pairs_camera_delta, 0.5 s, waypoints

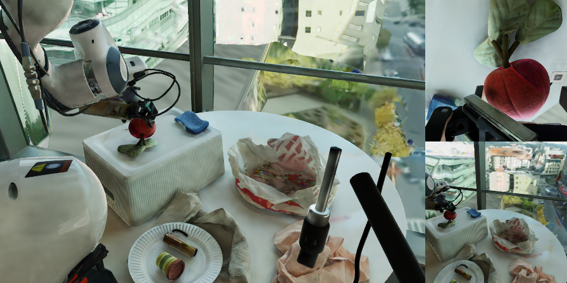R -218 -55 1010, 16 57 80, -94 -17 31, 87. Camera 714, 0 -85 -53

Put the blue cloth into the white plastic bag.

position x=+63 y=-56 z=+3 rotation rx=-3.6 ry=-20.0 rz=-12.3 grip=+1
